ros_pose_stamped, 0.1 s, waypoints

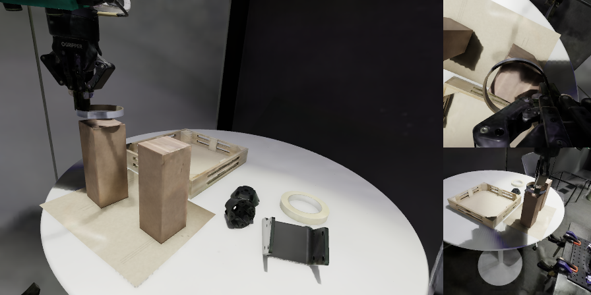R 415 67 206, -1 0 -100, -39 92 1, 3. Camera 181 -375 313, 82 45 -36, 51 -85 12
pose: {position: {x: 0.4149, y: 0.0668, z: 0.2062}, orientation: {x: 0.198, y: -0.980, z: -0.003, w: 0.006}}
gripper: {position: 0.0032}

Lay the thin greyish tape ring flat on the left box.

pose: {position: {x: 0.4178, y: 0.0663, z: 0.1950}, orientation: {x: 0.201, y: -0.980, z: -0.003, w: 0.002}}
gripper: {position: 0.0002}
